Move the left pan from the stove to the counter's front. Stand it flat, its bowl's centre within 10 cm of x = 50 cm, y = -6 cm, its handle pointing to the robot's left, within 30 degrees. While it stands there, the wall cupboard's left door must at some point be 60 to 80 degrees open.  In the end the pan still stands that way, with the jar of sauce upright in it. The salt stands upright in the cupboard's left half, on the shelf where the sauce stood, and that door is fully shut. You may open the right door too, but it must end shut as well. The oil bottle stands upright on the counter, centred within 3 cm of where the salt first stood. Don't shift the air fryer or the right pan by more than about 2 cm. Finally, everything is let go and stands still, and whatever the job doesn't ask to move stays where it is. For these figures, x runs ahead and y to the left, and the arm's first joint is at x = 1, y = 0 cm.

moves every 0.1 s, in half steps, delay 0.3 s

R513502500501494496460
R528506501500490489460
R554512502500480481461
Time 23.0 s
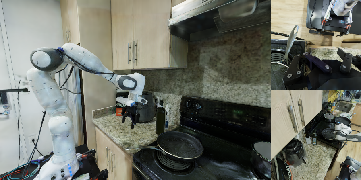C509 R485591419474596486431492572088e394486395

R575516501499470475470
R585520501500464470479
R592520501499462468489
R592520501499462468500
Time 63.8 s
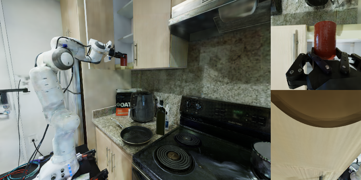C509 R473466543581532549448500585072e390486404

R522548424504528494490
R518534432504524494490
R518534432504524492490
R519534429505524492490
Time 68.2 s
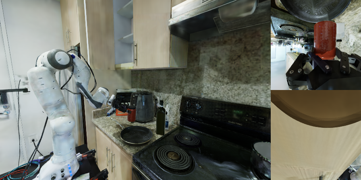C509 R494585474591536481520502598072e388486407

R522536460502504482490
R521522469500504483490
R521528475501504485490
R522530486501502485490
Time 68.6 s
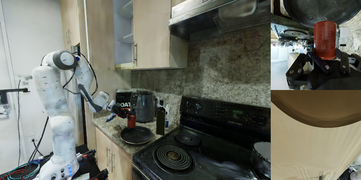C509 R494595468591536478523502597072e392487410

R524532489501502485490
R523520494501500485490
R523516500501500485490
R525508506503500484490
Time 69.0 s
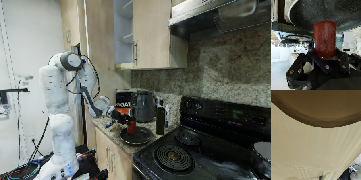C509 R494605463591535476525502597072e398487415

R527500509503500484490
R528496513503500484490
R530490517503498484490
R530486517503498484490
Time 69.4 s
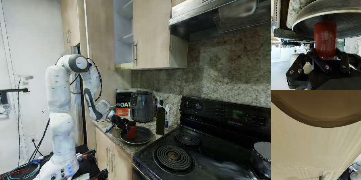C509 R494614461590535475525503597072e405489420

R530482517503498484490
R524488515502498487490
R523494515502498487490
R520496514502498489490
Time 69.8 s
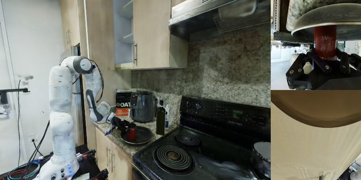C509 R494617461591534475525502597072e409491423

R518496515503498490490
R516496514501498491490
R516496514502498493490
R516496514502498493490
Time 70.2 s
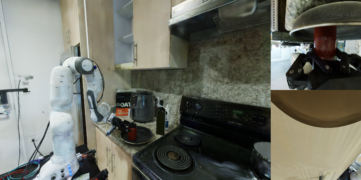C509 R495617461591532475526501597072e410491424

R514496514502498493490
R513496512502498493490
R510496509
R506494506
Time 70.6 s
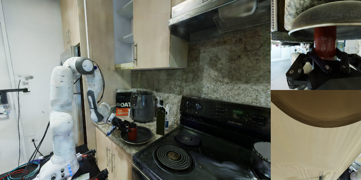C509 R496617461592531476525501597072e411492425

R503494503
R500494500
R499494498
R499494498
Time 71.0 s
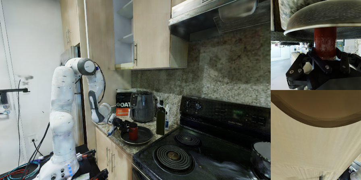C509 R497617462593529476525500597072e413492426

R499494498
R499494498
R499494498
R499494498
R499494498
R499494498
R499494498500500500516
R499494498500500500516
R497494499500500500516
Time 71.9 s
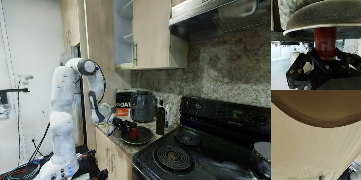C509 R497617462593529476525500597072e413492426

R497496499500500500511
R491498499
R484498497
R465470502499500504500
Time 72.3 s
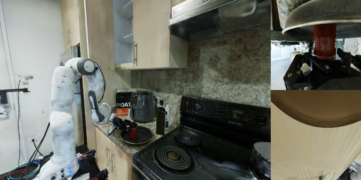C509 R498616463593529477525499597087e412492426

R445442507498500507500
R451404505500498517500
R465374502503494525500
R497356497504490528478
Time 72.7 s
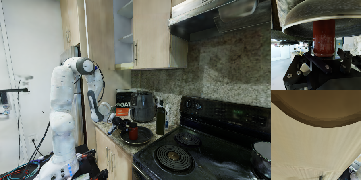C509 R496614464593528477524498597088e409491424

R521350493505488530478
R552368498503484531481
R575388507500480530490
R597408522499478526500
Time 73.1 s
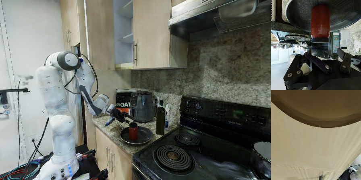C509 R493598467590538480522499598081e393487410

R615420535499476526500
R627428546497476527500
R633432552497474527500
R641436555496474525500
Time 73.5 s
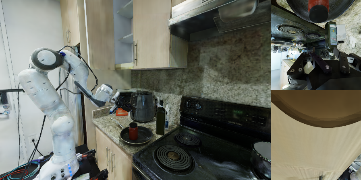C509 R503578467587549490512499599066e382487397

R645440560496474525500
R650442561496474523500
R651442565496472523500
R615468554495478517500
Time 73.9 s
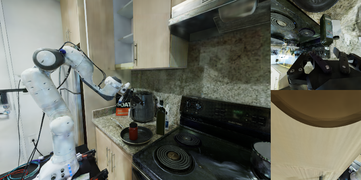C509 R519564472581558500500499600066e388486398

R577492542495486510500
R544512533496492506500
R524520525497494503500
R519518519
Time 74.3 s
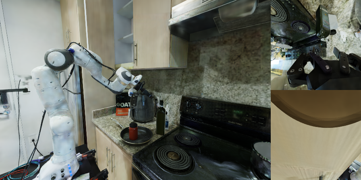C509 R536553477575565509490499599066e398486403

R518516515
R517514511
R513510508
R508504505
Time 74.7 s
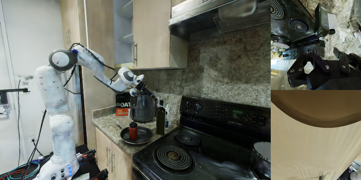C509 R538554480575566510487500599066e401487405

R503500501
hold
R497498497
R497498497
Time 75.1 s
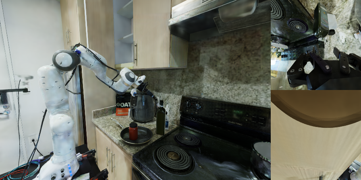C509 R540556481574567510486500599066e404487407

R497498497
R497498497
R497498497
R497498497
R497498497
R497498497
R515514499
R530528502
R553548506
R570562511
R580564516
R572554517
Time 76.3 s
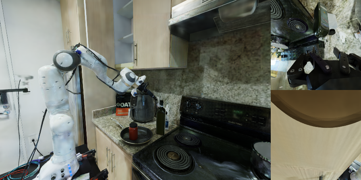C509 R542557481574567510486500599066e405487407

R564544517
R555536516
R548530515
R541526513
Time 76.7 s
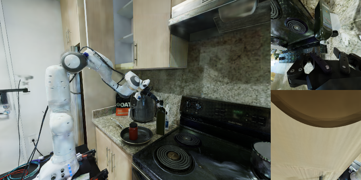C509 R549565481573568510486500599066e412489412

R536524512
R534522511
R531520510
R531520510
